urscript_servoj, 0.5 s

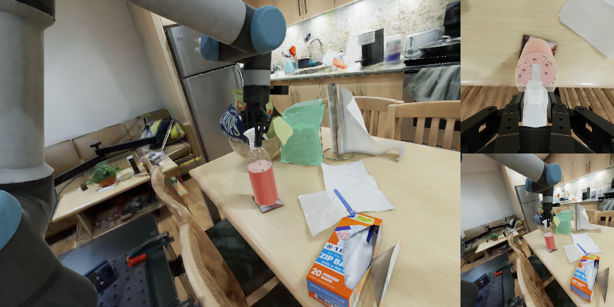R joints -177 -65 94 -104 -89 3, 545 162 225, -28 0 -96, 0 -100 0, 30. Camera 230 -385 460, 36 85 -38, 85 -46 -24
servoj([-3.0958, -1.1264, 1.6434, -1.8098, -1.5556, 0.0445])
rq_move(166)

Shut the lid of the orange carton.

servoj([-3.0956, -1.1335, 1.6124, -1.7733, -1.5555, 0.0445])
rq_move(39)
